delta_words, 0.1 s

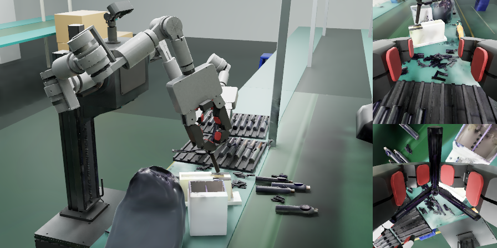R 105 612 1442, 33 94 3, -79 29 -53, 3. L 95 683 1775, -23 41 -88, -96 8 28, 106. Camera 852, 0 34 94, 100 0 0

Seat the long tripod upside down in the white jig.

R right 1 down 2 tipaway 0 close 3 L right 0
